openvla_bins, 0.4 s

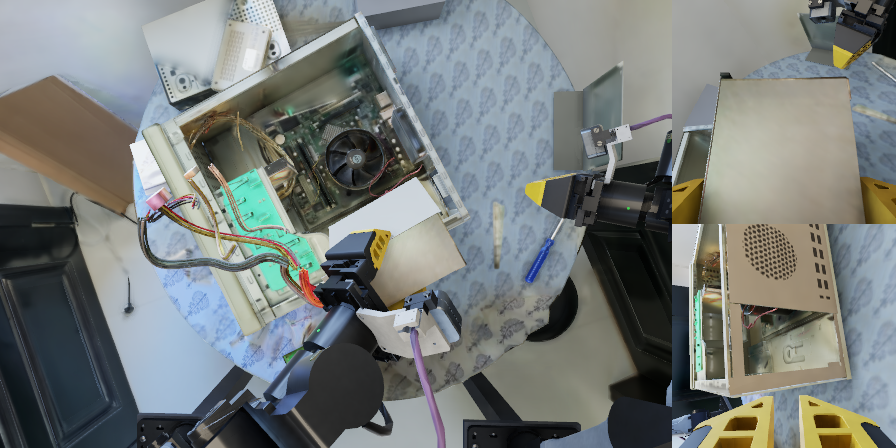R 291 -52 658, -82 -22 53, 57 -16 80, 9. L 68 45 483, 58 -63 52, 53 78 34, 69. Camera 857, -5 -1 -100

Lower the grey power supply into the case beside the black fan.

127 127 127 129 127 128 23 115 90 155 87 143 129 77
